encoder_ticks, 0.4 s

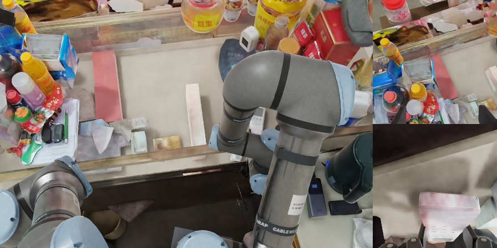R joints -94 -146 -123 -129 -95 0, 502 -373 32, 79 5 -61, -1 100 6, 48. L joints -45 -54 -111 -85 69 41, 379 290 675, 48 -3 -88, -1 -100 2, 87. Camera -52 -211 1303, 39 7 -92, 19 -98 0
983,391,647,581,963,2048,48,1539,1434,787,1080,2835,2516,87

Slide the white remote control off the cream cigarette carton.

1009,367,648,606,1023,2042,62,1539,1434,787,1080,2835,2516,87
